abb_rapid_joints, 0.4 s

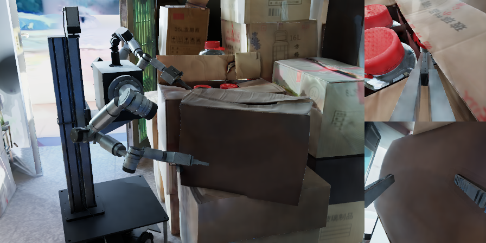R joints 55 -128 -31 -133 83 67 72, 251 -406 696, 93 0 -37, -14 93 -35, 92. L joints -43 48 36 -140 -43 43 -90, 449 156 874, 67 -48 -57, -59 -81 -1, 0. Camera -349 -1654 1395, 36 87 -34, 92 -38 0
T_ROB_R: MoveAbsJ [54.6,-127.8,-30.9,-132.8,83.0,66.8,71.6], vmax, fine, tool0;
T_ROB_R: g_MoveTo 92.0;
T_ROB_L: MoveAbsJ [-42.6,47.8,35.7,-139.8,-43.0,42.7,-89.5], vmax, fine, tool0;
T_ROB_L: g_MoveTo 0.0;

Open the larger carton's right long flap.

T_ROB_L: MoveAbsJ [-34.9,54.4,34.9,-131.7,-37.6,42.1,-92.3], vmax, fine, tool0;
